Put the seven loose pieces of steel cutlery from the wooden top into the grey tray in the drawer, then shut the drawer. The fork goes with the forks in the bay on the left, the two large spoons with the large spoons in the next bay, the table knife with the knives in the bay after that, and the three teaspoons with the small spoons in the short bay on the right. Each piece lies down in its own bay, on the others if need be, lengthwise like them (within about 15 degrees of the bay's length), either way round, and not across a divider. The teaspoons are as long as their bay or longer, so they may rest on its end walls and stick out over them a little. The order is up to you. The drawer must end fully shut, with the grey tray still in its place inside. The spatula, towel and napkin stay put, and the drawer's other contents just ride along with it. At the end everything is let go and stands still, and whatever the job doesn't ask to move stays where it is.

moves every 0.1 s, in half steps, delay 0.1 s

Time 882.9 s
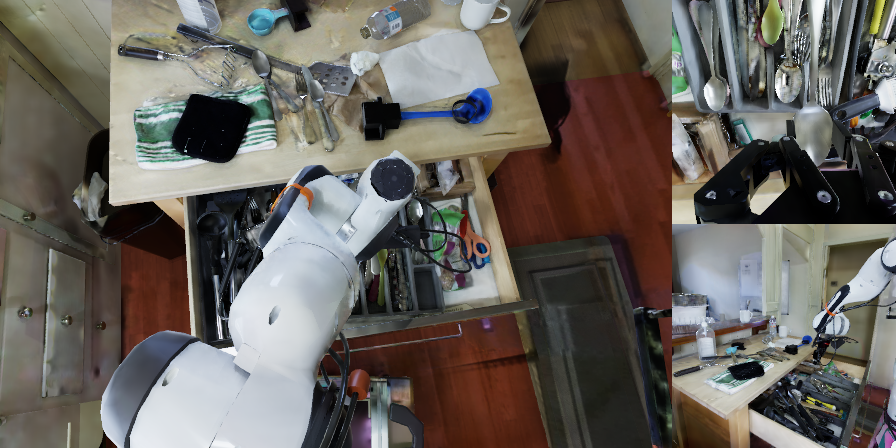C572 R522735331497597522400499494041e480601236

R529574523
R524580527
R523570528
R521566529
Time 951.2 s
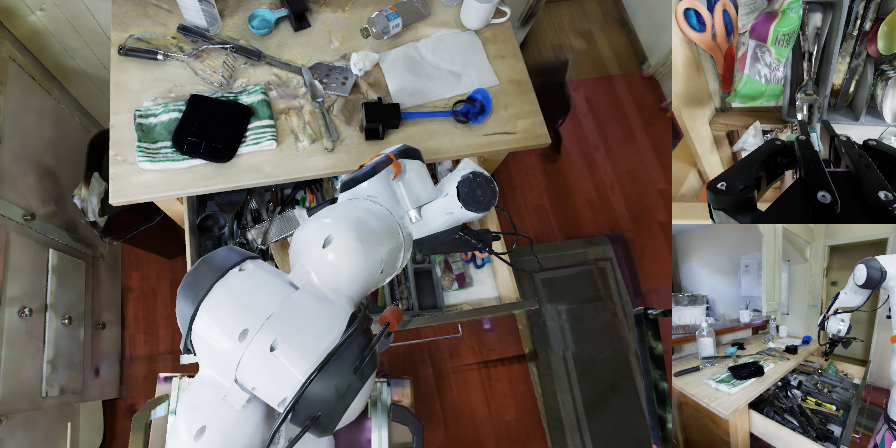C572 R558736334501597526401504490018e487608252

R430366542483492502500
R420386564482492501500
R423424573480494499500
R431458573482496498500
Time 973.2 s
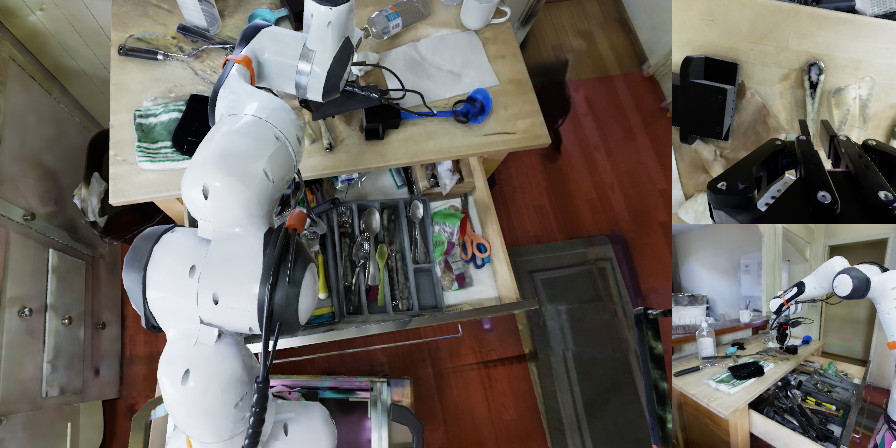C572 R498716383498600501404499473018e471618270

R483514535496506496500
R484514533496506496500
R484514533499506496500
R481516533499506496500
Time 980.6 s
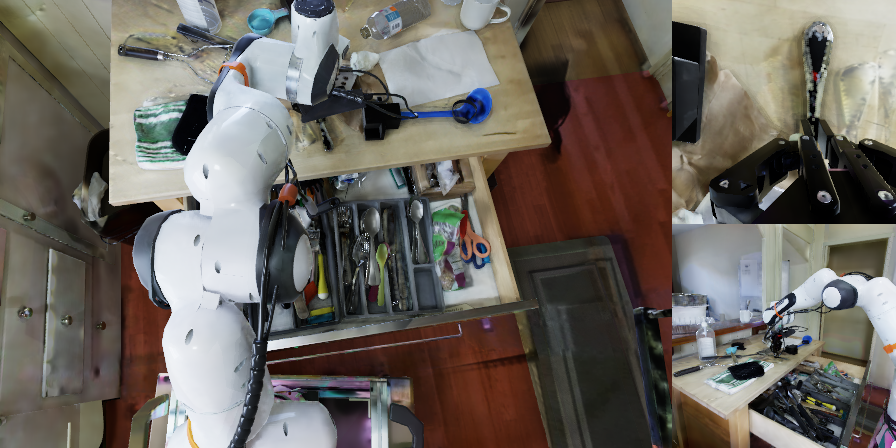C572 R494730390500600500403500474013e469626278

R505402493
R520374463
R534364431
R544402409503504503490
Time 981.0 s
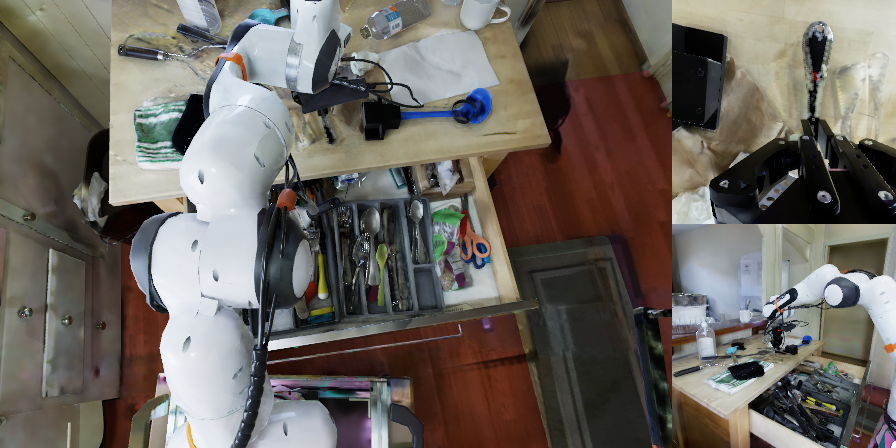C572 R496719389502600499403502474013e469623276

R545444392501504504490
R539482386500504506490
R524502405
R524506411504500504490
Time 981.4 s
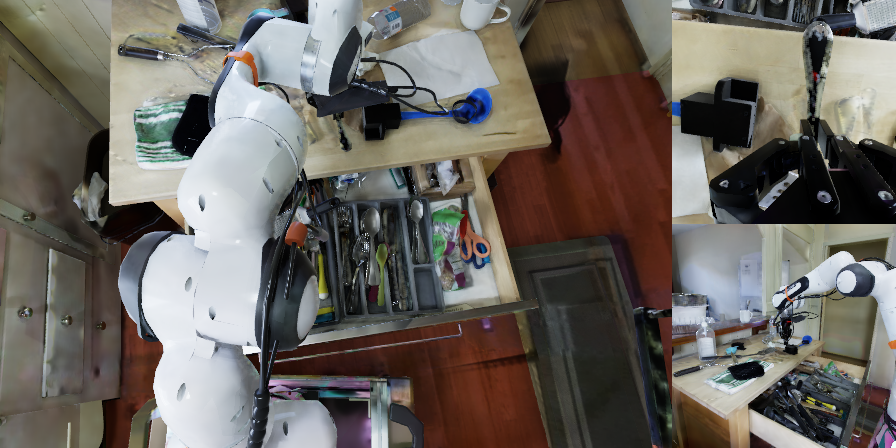C572 R505709377502600498402501479013e472614266

R527504414506500503490
R534504410508500503490
R526500422508498503490
R528500421508498503490
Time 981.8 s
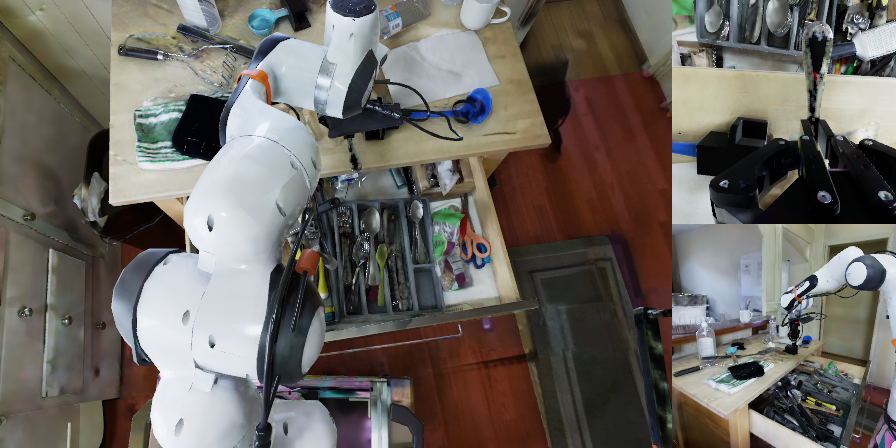C572 R511709365501600496402501482013e474610258

R529498419508498503490
R534500412510498502490
R528500426510498502490
R528500423510498502490
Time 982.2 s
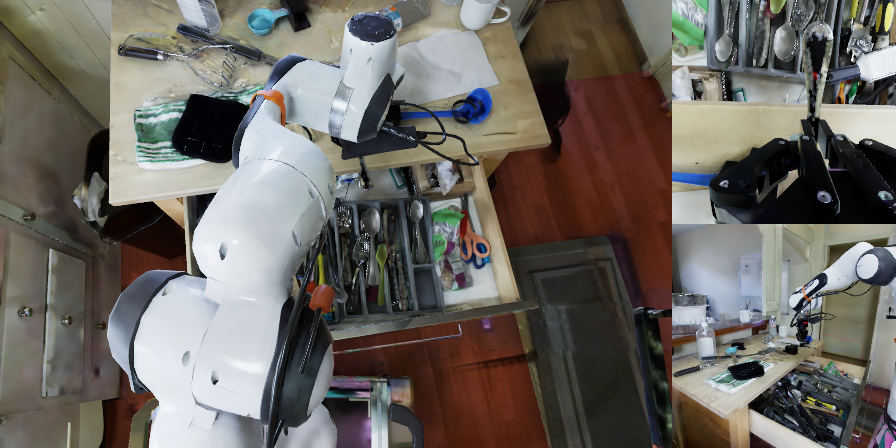C572 R518709353501600496401501485013e476605250

R528498421510498502490
R534500415510498502490
R527500429511498503490
R526500428511498503490
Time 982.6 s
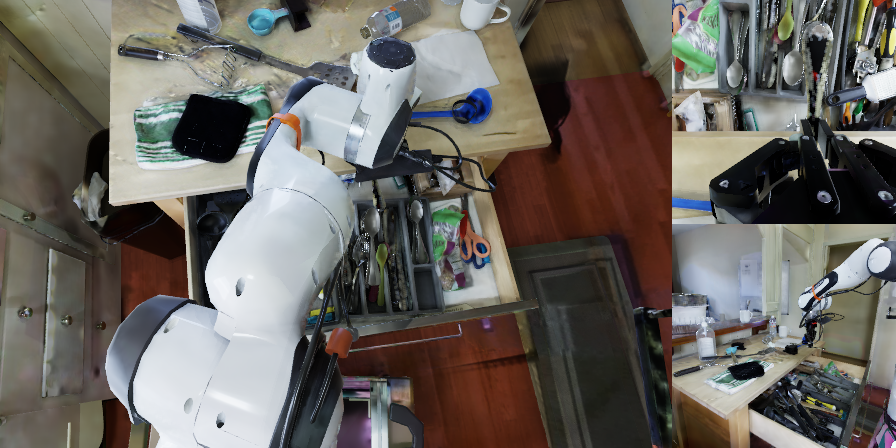C572 R524709343501600495401501487013e478603243

R529500425510498502490
R532502419510498502490
R525502432510498502490
R525510432511498501490
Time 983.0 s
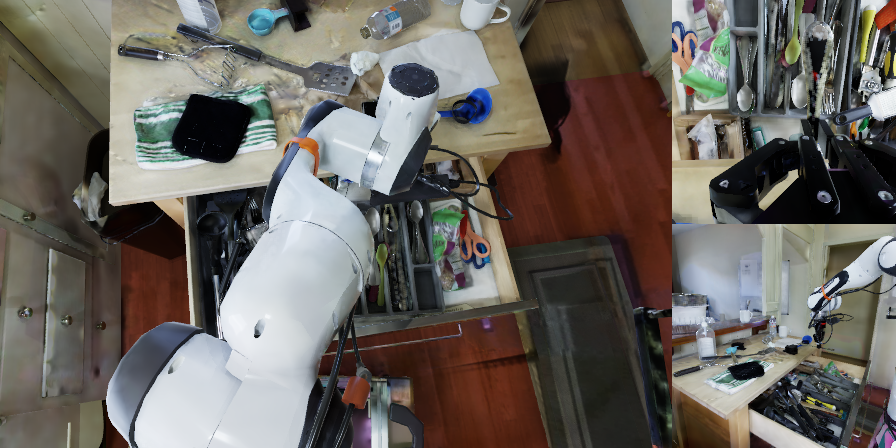C572 R530710332501600495401500490013e480601235

R526518430511498501490
R532526425511498501490
R524522437511498501490
R521534443511498501490
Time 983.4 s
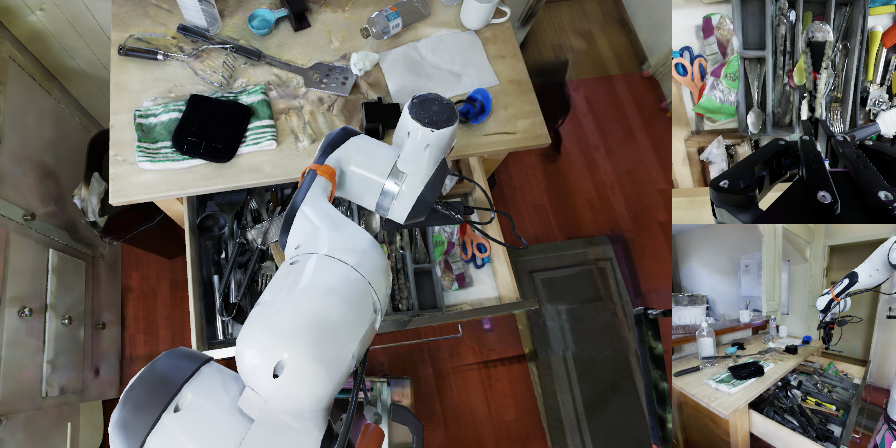C572 R536712322500600495400500493013e482600228

R518546448511498501490
R521558446511498501490
R516552455510498499490
R513562464510496499490
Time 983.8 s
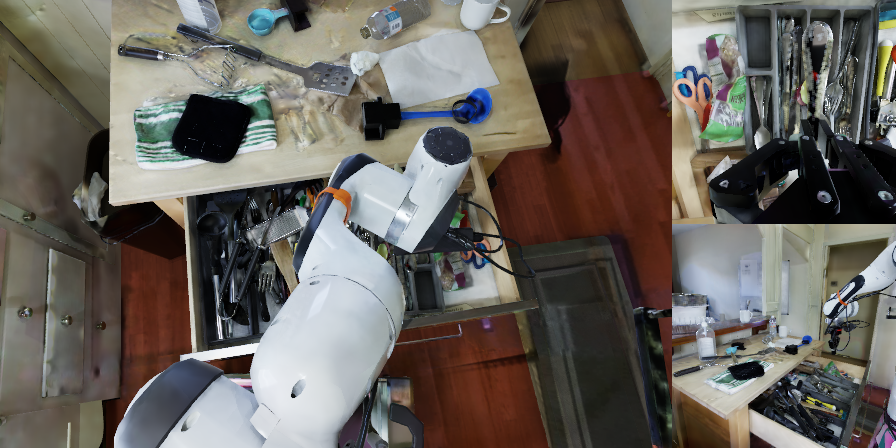C572 R541719313500600496400500495013e483600226

R510572475510496499490
R510586478510494499490
R509576483508496500490
R506584492508496500490
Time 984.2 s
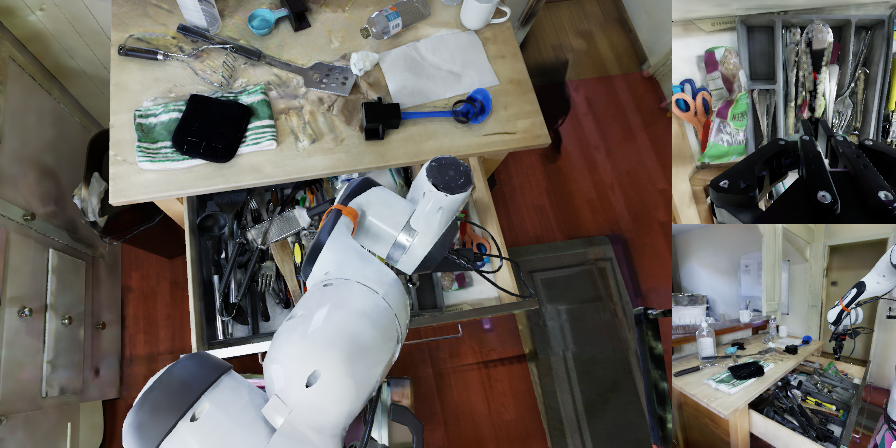C572 R543728308500600497400500495013e484600227

R504588499507496499490
R503598503507496499490
R503584503507496499490
R504588504506496497490
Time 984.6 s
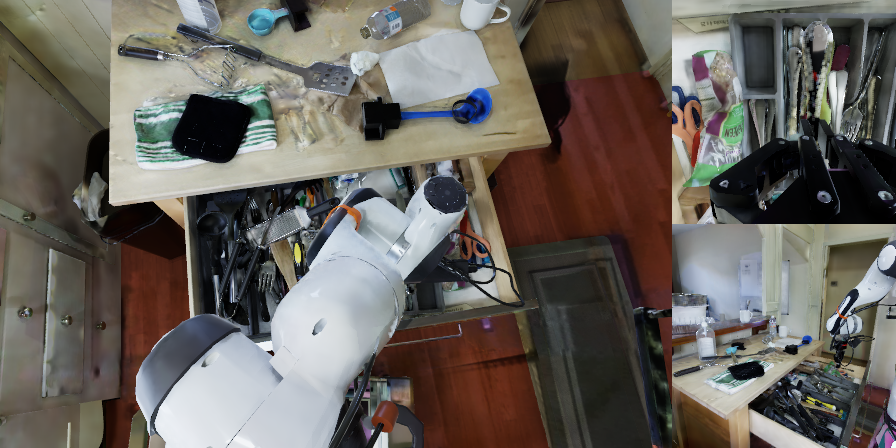C572 R543740306499600498400499495013e484602236

R502592509506496497490
R502598509506496497490
R504586504506498497490
R508580500
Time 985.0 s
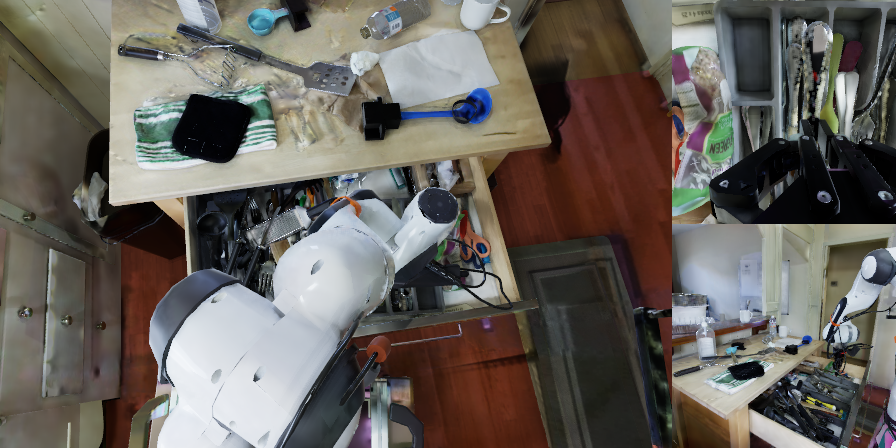C572 R542752307498600498400498495013e484606248

R513566502504498496490
R514556506504498496490
R514548506506498497490
R512540508506498497490
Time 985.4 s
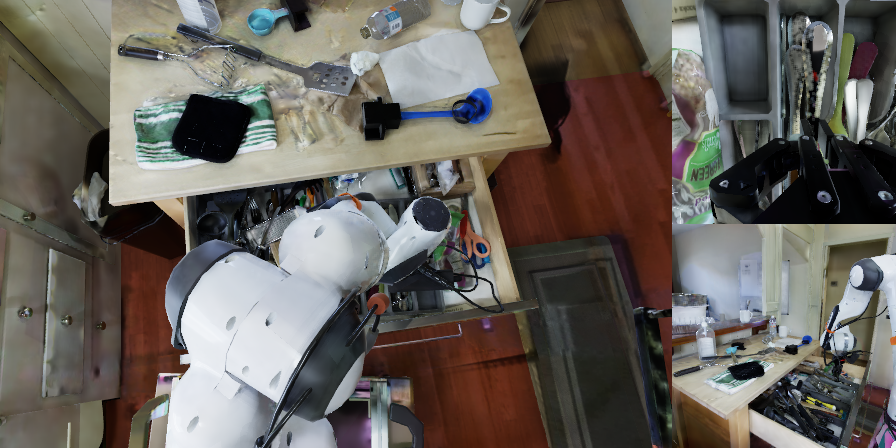C572 R542762306498600498400498495013e485610257

R513532505507498496490
R513528505507498496490
R510524505507498496490
R510522505506498497490
